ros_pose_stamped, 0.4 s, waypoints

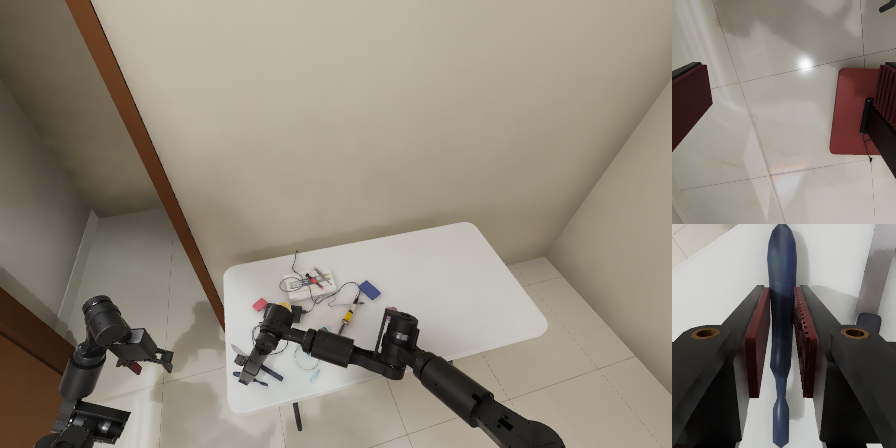R 382 212 37, 12 33 -94, 93 -36 -1, 14. L 369 465 143, -2 0 -100, 2 -100 0, 84. Camera -57 -56 1200, 70 -4 -72, -4 -100 1
right_pose: {position: {x: 0.3819, y: 0.2123, z: 0.0373}, orientation: {x: -0.812, y: -0.555, z: -0.146, w: 0.105}}
right_gripper: {position: 0.0140}
left_pose: {position: {x: 0.3692, y: 0.4652, z: 0.1430}, orientation: {x: 1.000, y: 0.009, z: -0.008, w: 0.001}}
left_gripper: {position: 0.0841}

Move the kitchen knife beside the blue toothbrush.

right_pose: {position: {x: 0.3819, y: 0.2117, z: 0.0233}, orientation: {x: -0.811, y: -0.558, z: -0.146, w: 0.105}}
right_gripper: {position: 0.0102}
left_pose: {position: {x: 0.3693, y: 0.4654, z: 0.1430}, orientation: {x: 1.000, y: 0.009, z: -0.008, w: 0.001}}
left_gripper: {position: 0.0853}
